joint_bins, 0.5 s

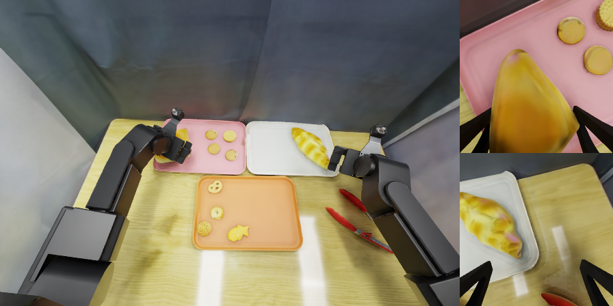R joints 4 28 14 -104 -24 -37 58, 487 -334 96, 55 -19 -81, -32 -95 0, 99. L joints 12 -13 -10 81 13 -22 -61, 569 183 51, 44 -21 -87, -49 -87 -4, 84. Torso joints 34. Base. Camera 215 25 615, 50 -2 -86, 0 -100 2

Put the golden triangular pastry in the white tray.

128 128 128 128 128 128 128 255 127 128 130 132 130 128 128 202 128 128 128 128
